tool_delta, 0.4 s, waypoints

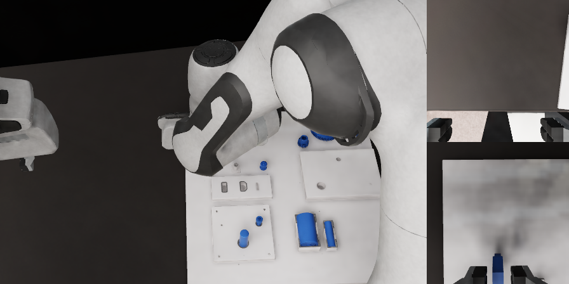R 3 928 603, 0 100 0, 100 0 4, 21. L -304 655 399, 0 100 -2, 99 0 16, 78. Camera 963, 0 83 56, 100 0 0

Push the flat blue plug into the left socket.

R501500505500500500502
